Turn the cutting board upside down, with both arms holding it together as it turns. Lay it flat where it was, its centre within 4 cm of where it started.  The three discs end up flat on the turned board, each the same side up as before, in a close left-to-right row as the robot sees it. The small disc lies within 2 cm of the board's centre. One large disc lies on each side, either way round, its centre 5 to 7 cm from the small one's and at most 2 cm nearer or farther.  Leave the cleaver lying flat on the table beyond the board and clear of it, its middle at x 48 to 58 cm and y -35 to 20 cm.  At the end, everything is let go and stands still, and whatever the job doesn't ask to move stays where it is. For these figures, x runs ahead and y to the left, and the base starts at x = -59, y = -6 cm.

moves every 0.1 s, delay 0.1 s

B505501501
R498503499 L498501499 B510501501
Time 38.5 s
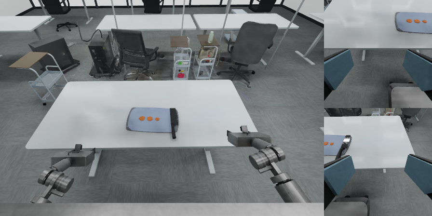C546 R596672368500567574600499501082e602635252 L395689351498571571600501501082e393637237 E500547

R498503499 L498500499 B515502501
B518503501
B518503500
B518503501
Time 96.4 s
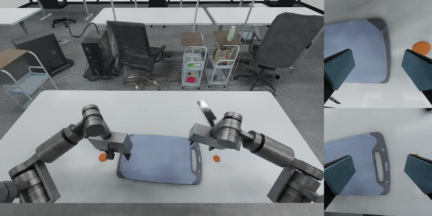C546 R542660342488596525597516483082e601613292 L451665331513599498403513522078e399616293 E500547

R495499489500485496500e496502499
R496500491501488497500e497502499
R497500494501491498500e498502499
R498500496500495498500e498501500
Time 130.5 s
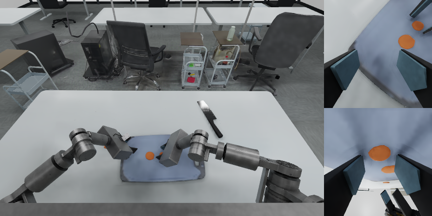C546 R496678340451585520463500407048e586612292 L460669346542584535564500423061e392628274 E500547

R502490500 L486500503
R501488500 L486500503
R501488500 L486500503501500499500
R501492500 L490500502
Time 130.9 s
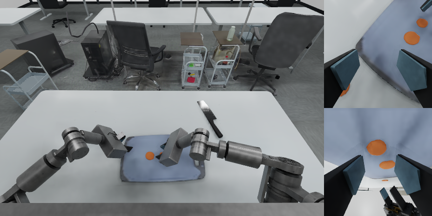C546 R497673340451585520463500407048e588610294 L454668348543582537564501423061e387628274 E500547

R504494499 L490500502
R508493499 L488500503
R507494500 L490500502
R508497499 L490500502501500499500
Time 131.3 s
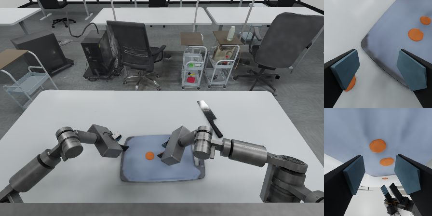C546 R499671339451585520463500407048e590610295 L450668348543583536564500423061e384627273 E500547

R511497497 L488499503
R512497497 L486499503
R512498498 L486499503
R512498498 L486500504501500499500
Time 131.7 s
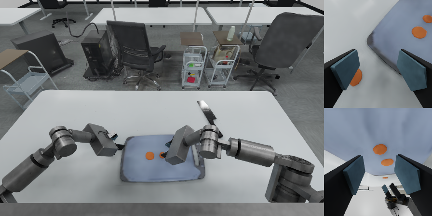C546 R503668339451585520463500407048e595610295 L445667350544582537564500423061e380626272 E500547

R513497497 L486500504
R512497497 L486500502
R511498497 L487500502501500500500
R512498497 L487500503
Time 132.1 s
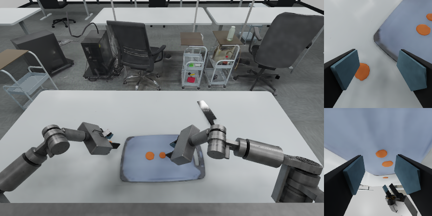C546 R509667338451585520463501407048e601611294 L439666352545581538564501423061e375624271 E500547

R513498497 L486500503501500499500
R513498497 L486500504
R513498497 L485501503
R513498497 L486500503
